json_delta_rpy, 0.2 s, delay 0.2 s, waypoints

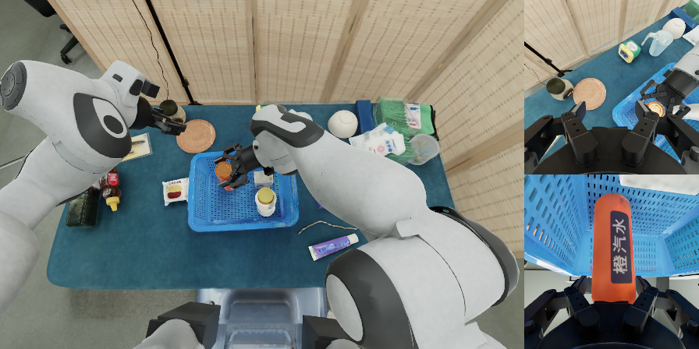R 516 176 124, -29 83 -47, -95 -32 1, 74. L 580 284 314, 43 -24 -87, -48 -88 1, 74. Camera 244 1 858, 36 5 -93, 10 -99 -1

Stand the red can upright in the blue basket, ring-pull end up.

{"right": {"position": {"x": 0.8, "y": -1.1, "z": 1.9}, "rotation": {"roll": 0.3, "pitch": 0.1, "yaw": 0.0}}, "left": {"position": {"x": 0.0, "y": 0.3, "z": 0.0}, "rotation": {"roll": 0.0, "pitch": 0.0, "yaw": 0.1}}}
